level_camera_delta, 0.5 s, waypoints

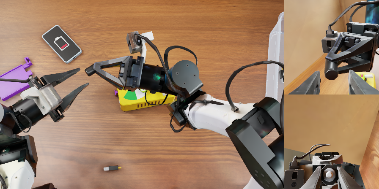R -86 647 273, -98 -17 13, -15 97 20, 17. L -125 639 246, 81 -3 58, 57 27 -78, 30. Camera 906, 1 95 31, 100 -1 0

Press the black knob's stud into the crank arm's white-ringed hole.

R500501500500500500483 L510506514496498497499
